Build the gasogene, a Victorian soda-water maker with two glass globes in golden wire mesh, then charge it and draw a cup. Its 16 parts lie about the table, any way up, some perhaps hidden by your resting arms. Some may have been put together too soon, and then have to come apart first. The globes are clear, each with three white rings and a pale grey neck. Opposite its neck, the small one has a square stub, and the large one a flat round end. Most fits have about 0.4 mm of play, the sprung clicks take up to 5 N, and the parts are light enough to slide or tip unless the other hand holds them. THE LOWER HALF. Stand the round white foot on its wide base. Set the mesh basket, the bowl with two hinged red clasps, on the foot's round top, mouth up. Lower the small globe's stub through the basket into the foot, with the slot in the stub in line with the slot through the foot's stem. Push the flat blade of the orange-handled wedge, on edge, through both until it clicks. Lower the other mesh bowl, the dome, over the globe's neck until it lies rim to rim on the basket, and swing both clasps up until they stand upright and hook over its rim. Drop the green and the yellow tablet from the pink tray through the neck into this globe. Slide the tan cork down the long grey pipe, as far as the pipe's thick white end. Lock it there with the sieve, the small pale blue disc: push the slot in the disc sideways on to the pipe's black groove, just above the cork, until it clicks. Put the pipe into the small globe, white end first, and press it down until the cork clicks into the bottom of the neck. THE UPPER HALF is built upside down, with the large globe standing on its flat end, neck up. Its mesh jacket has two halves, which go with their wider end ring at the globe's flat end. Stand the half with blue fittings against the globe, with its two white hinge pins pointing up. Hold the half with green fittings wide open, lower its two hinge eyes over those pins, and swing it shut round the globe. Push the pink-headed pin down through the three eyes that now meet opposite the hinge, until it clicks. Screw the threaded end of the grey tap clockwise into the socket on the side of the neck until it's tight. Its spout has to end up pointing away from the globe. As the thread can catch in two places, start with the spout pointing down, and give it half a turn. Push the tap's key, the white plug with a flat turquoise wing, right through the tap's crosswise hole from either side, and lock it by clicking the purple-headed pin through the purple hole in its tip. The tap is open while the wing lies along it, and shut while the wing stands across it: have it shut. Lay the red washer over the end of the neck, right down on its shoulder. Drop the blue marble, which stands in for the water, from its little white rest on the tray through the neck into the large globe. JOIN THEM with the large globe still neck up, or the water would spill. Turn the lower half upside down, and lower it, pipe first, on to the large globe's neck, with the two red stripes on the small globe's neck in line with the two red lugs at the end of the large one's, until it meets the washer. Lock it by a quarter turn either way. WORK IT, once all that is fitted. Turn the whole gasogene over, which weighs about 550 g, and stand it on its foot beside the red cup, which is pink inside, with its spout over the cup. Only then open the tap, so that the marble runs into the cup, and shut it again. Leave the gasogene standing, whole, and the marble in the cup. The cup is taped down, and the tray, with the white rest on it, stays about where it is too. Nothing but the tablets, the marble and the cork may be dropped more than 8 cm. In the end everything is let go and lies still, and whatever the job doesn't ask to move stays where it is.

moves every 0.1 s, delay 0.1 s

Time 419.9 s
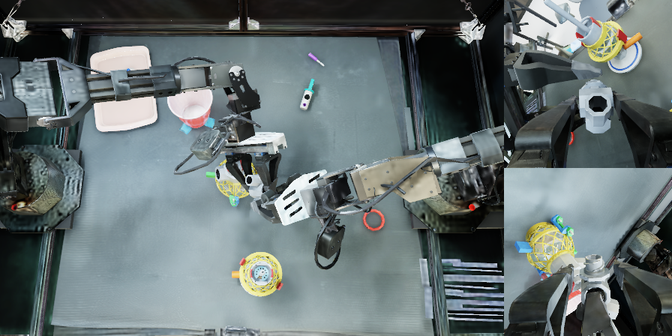C574 R506689291433574501436442449039 L510689293519552416425563522031

R518479499
R520478498
R519481497
R513490497
R507497497
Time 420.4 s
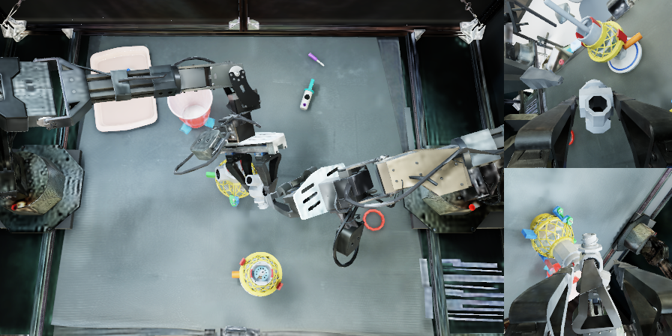C574 R513680291432574501436442450039 L510689293519552416425563522031

R503502497
R502503497
R501503497
R501503497
R501503497
R501503498
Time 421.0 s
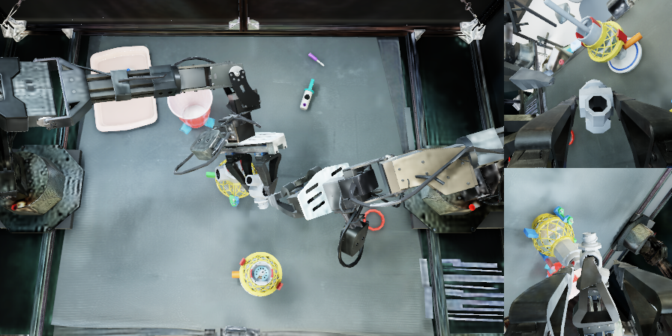C574 R514679291433574501436442450039 L510689293519552416425563522031

R501503500
R501503500
R501502500
R501502500
R501502500
R501502500
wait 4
L499498503500499501490
L498496507
L496494508499495505490
L495492510499490510490
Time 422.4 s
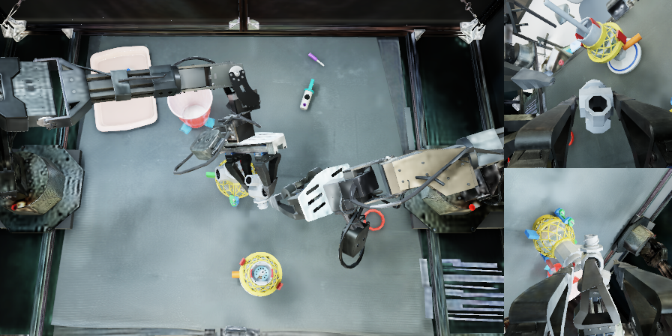C574 R514680290433574500436442449039 L509689293518551416424562521031

L494492505499484515490
L494493499499480517490
L494494494498478519490
L494496491497477519490
L493497488497477519490
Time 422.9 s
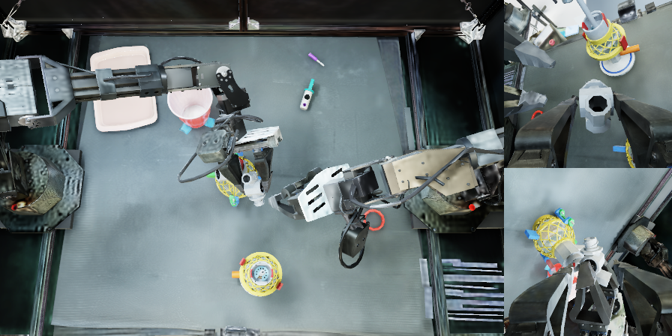C574 R514680290433574500436442449039 L506691295526554420407538495031

L494497489496477519490
L494497489495476518490
L494498491495476518490
L494497490494475518490
L493498490494475518490
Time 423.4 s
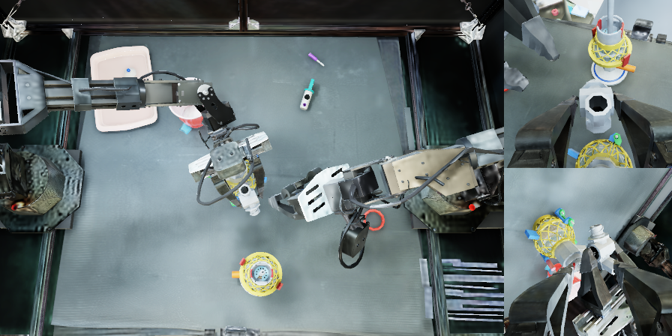C574 R514680290433574500436442449039 L502694291537558428411500454031

L493498491493474517490
L493499492493474516490
L493500492492474516490
L494500493491473515490
L494500494491473514490
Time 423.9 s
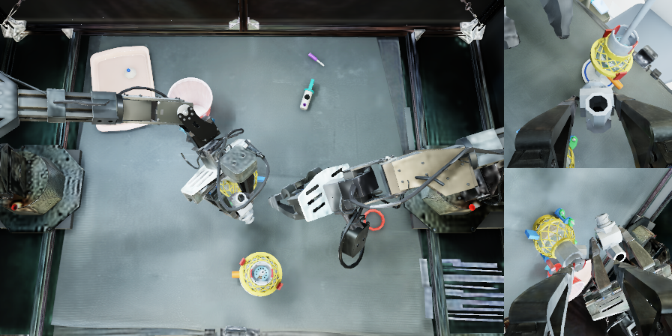C574 R514680290433574500436442449039 L497696287547561436438471427031

L494500494490473514490
L494500494490474513490
L494500495489473512490
R498499502497503500521 L493501496489473511490
R497499503495507499521 L494500497488473511490
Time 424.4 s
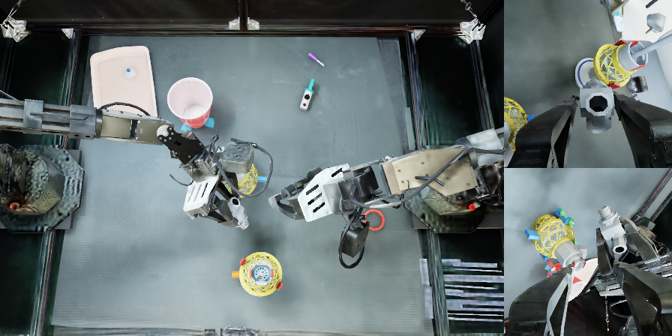C574 R514680290433574500436442449043 L493698283557563447485445418031

R494496508489515498513 L494500498487473510490
R491492512485521497500 L494500499487473509490
R489491515481525497500 L494500500487473508490
R488492516480527497500 L494500500486473507490
R487494515479527498500 L493500500486473506490
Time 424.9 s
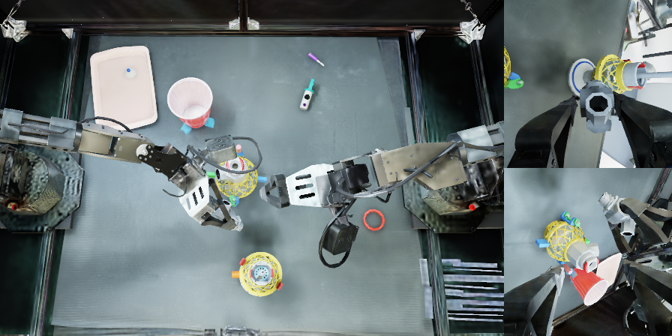C574 R512680294438578502423440479059 L490699280567563460530428437031

R487496515479527498500 L493499501485473506490
R487499515479528497500 L493499502484474505490
R487500515479528497500 L493499503484475504490
R488502515479527497500 L492499505484474503490
R487503515480527498500 L492499505483474502490
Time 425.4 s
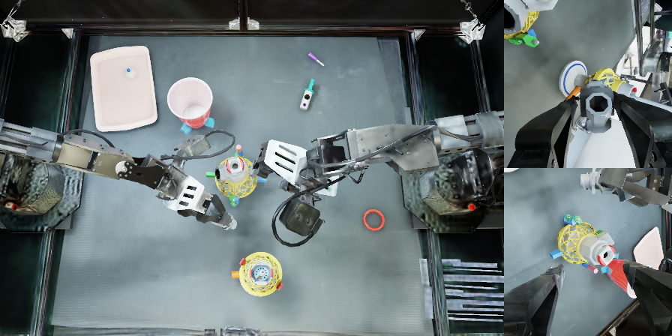C574 R508683301446584501422449535059 L486699279575561475559421486031

R488504515480526498500 L489499508475465501490
R488505514481525498500 L485500512465456501490
R488506513481525498500 L486500513468460499490
R487507513482525498500 L488500512475470497490
R487510513482524498500 L491499511481477495490
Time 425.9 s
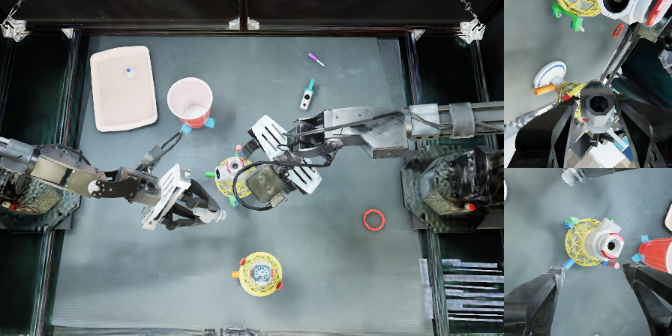C574 R504690306451587496440469574059 L482697283583555494548433557031

R487510513482524499500 L491499511481478495490
R487511513483523499500 L491500513481478494490
R487512513484522500500 L491501514480478494490
R489507511487518500500 L491502515480479493490
R491503508490513501500 L490502515480479493490
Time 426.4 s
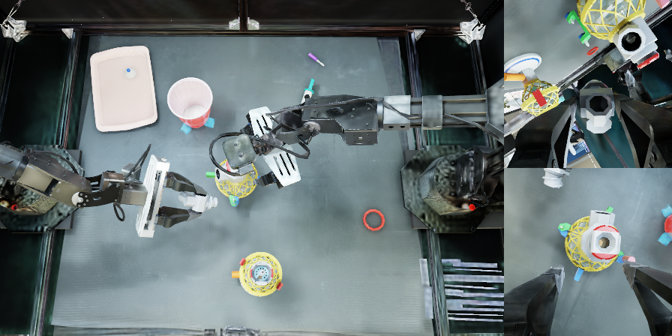C574 R501699311454588491466493594059 L479697290587549508515458589031

R493497505495508502500 L490502517479479492490
R494494504497504502500 L490504518479479491490
R496492502499502502500 L491505520480480491490
R496492503 L493507520482481491490
R496491503 L500509517487486493490
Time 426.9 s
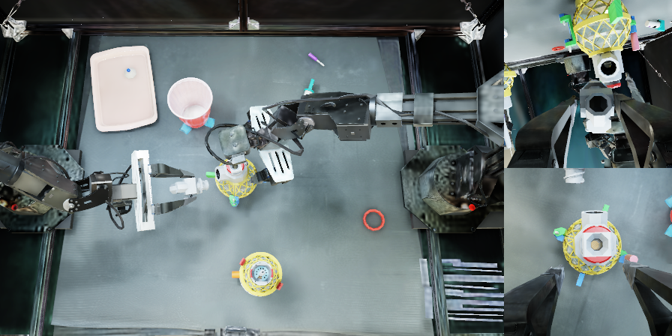C574 R500700312454588489472497596059 L475696299588542521481490598031

R496491503 L506511513491491495490
R496492503 L510510509496496497490
R498493502 L511508508
R499495501 L508505504
R499496501 L507501501
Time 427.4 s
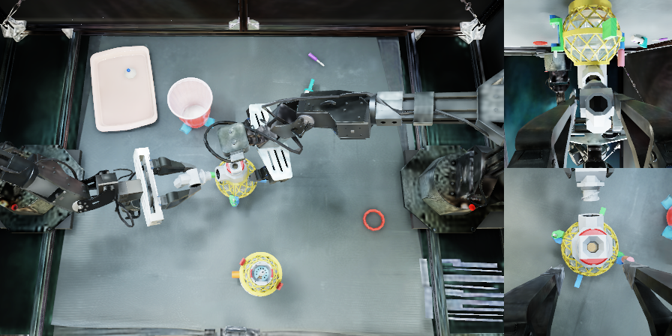C574 R499699312453588489473497596059 L477700304587541527469503595031

R499496500 L505499500
R500497499 L505498501
L504498501
L504499500
L503499500
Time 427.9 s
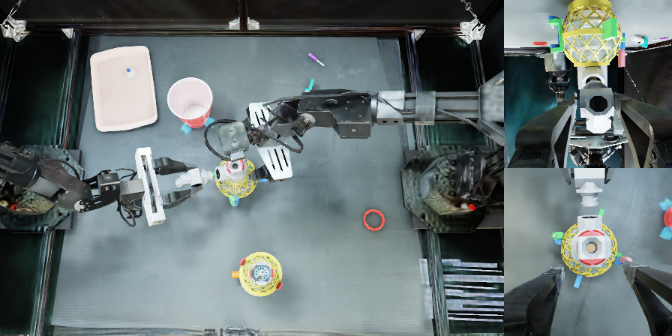C574 R499698312453587490473497596059 L477700304588540527470503595031

L502499500
L502499500
hold
hold
hold
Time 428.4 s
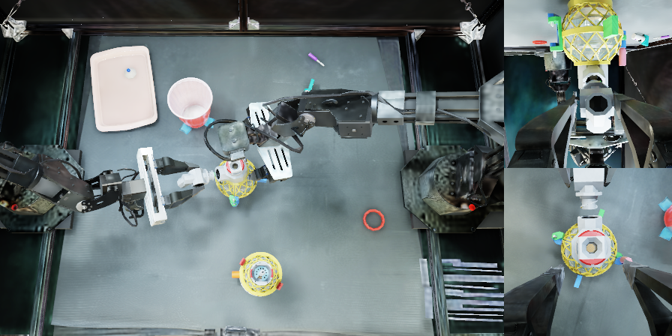C574 R499698312452587490473497596059 L478700304588539527470502595031

hold
R498504499
R497506499
R494512498
R492518497
R493517496
R494517495
R495516495
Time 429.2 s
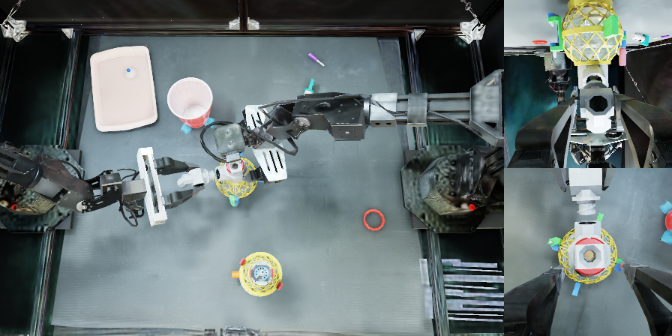C574 R496701312452587490474497596059 L478700304588539527470502595031

R495515496
R496513497
R496512496
R496513496
R496512496
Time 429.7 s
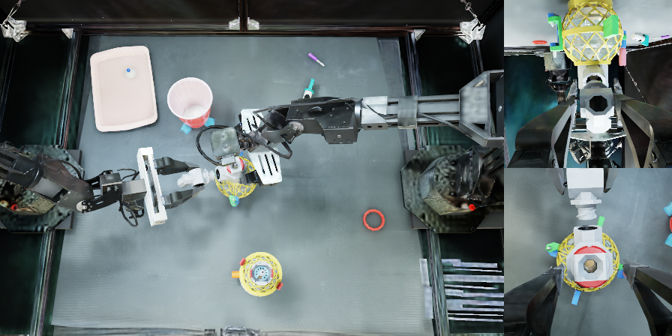C574 R494705312452587490474497597059 L478700304588539527470502595031

R497511497
R498509497
R499508497
R500507496
R500507496
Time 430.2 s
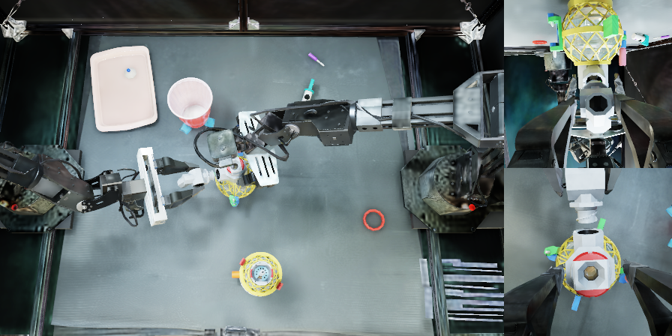C574 R493706312452587490475497597059 L478700304588539527470502595031

R500506497
R501505498
R500502499
R501502499
hold
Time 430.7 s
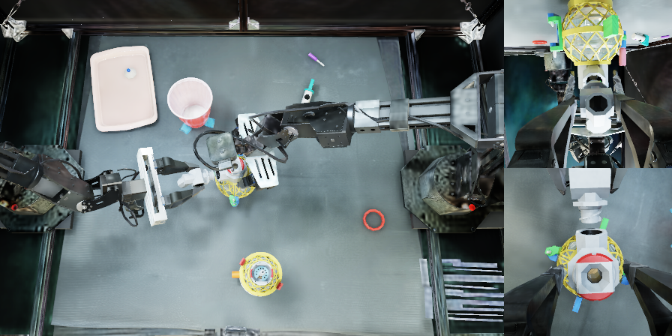C574 R493708311452587490473497596059 L478700304588539527470502595031

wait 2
R500501500500500499460
R500501500500500499460
R500500500500500499460
R500500501500501500460
R500500500500501500460
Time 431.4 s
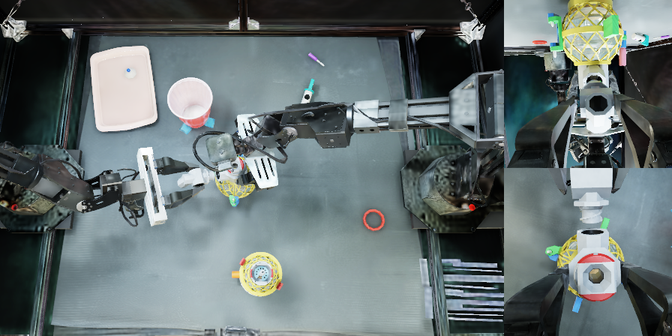C574 R493708311453588490473497596046 L478700304588539527470502595031

R500500500500501500460
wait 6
L499500501
L500499501
L501500502
L503501502
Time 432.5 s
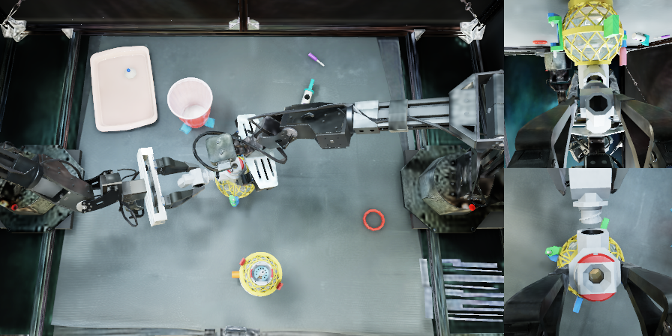C574 R493708311453588490474497596046 L478700304588539527470502595031

L504502503
L505502502
L504501502
L502500501
hold
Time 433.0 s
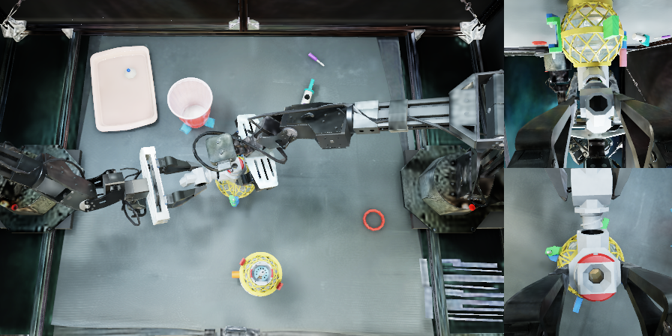C574 R493708311453588490474497596046 L479700304588539527470502595031

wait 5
L501500501
L501500501
L502501501501500500490
L503501501
L504501500
L504501501
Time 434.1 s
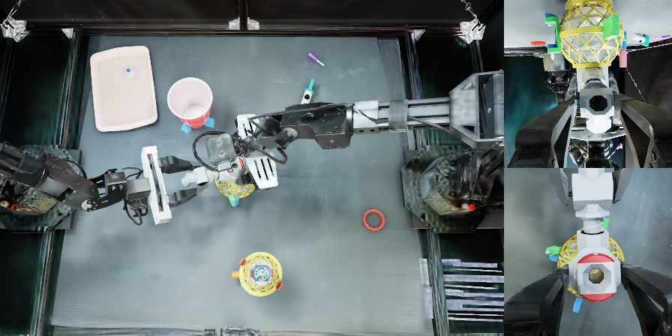C574 R493708311453588490474497596046 L480701305588540527470502595031

L504501501
L505502502
L504501501
L503501501
hold
